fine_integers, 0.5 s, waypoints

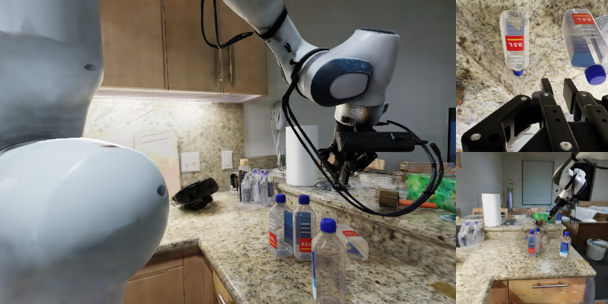R 586 -146 241, 42 23 -88, -49 87 -1, 20. Camera -73 -259 358, 81 58 -6, 58 -81 -3
58596,-14614,24067,-6685,25610,1649,2040

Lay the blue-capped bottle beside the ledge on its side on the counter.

65064,-18545,14803,-6800,26005,1523,8720
